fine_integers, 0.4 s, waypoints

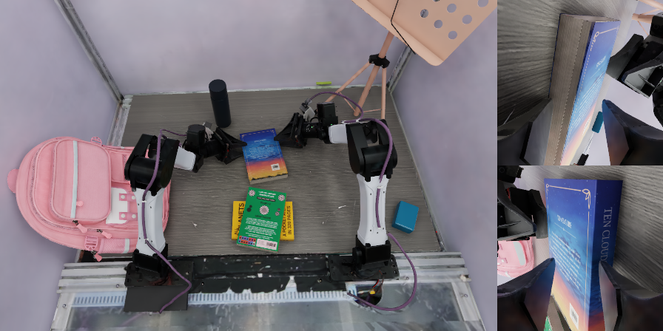R 459 -93 44, 32 86 -41, 10 -46 -88, 44. L 437 55 32, 52 -74 -42, 27 -33 91, 45. Camera -188 6 964, 51 2 -86, -2 -100 -4
45885,-9332,4351,-20109,1041,-3914,4443,43677,5493,3213,19227,6428,3620,4511

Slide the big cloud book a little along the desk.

43253,-7693,4147,-19983,1224,-3582,4472,42474,5690,4773,19242,5569,3410,4406
